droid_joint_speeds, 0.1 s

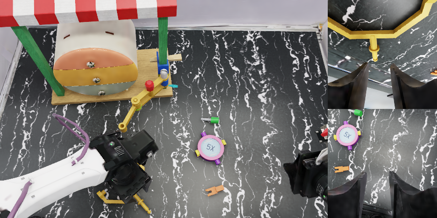R joints -1 31 52 -58 -12 -6, 174 -278 236, 80 18 -57, 21 -98 0, 36. L joints -49 87 57 -58 1 -95, 135 83 65, 1 -3 -100, 71 -70 3, 33. Camera -7 10 853, 44 1 -90, 3 -100 0

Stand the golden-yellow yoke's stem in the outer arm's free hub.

[0.00, 0.00, 0.00, 0.00, 0.00, 0.00, 0.60, 0.00, 0.01, -0.01, 0.01, 0.00, 0.00, 0.63]
